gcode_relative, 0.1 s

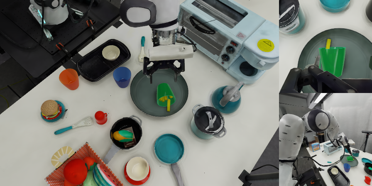R 709 -5 148, 32 -29 -90, -70 -71 -2, 87. Camera 910 -370 857, -30 34 -89, 75 66 0

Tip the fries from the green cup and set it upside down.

G91 G1 X3.0 Y-1.6 Z-1.6 A1.6 B1.9 C-0.1 S87.8
